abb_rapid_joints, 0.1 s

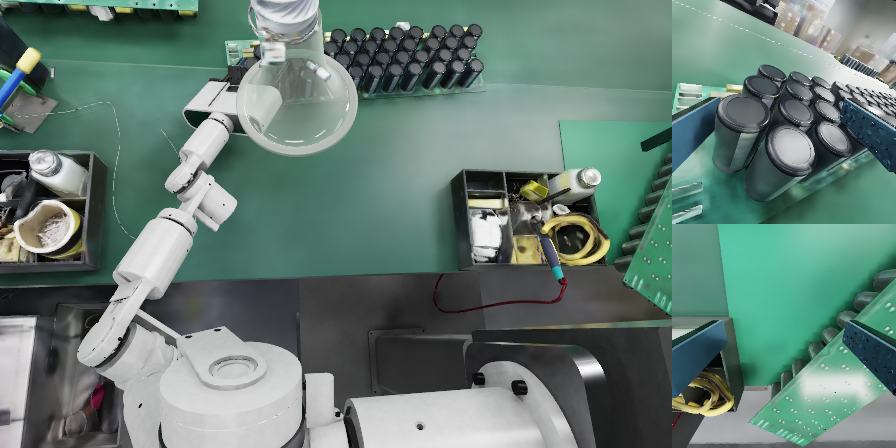R joints -49 57 78 -101 45 131 22, 414 -420 164, 2 -1 -100, -2 -100 1, 94. L joints 66 64 -45 -61 -4 -8 -57, 618 374 69, 86 -42 -28, -30 -87 40, 94. Camera 94 369 809, 25 -16 -96, -5 -99 15
T_ROB_R: MoveAbsJ [-48.7,57.3,77.7,-100.7,45.2,131.0,22.2], vmax, fine, tool0;
T_ROB_R: g_MoveTo 94.0;
T_ROB_L: MoveAbsJ [65.7,63.8,-45.3,-61.1,-4.5,-7.9,-57.5], vmax, fine, tool0;
T_ROB_L: g_MoveTo 94.0;

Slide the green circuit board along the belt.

T_ROB_R: MoveAbsJ [-49.0,57.5,77.7,-101.2,45.2,131.1,22.7], vmax, fine, tool0;
T_ROB_L: MoveAbsJ [65.9,63.8,-45.4,-61.4,-4.4,-7.9,-57.6], vmax, fine, tool0;
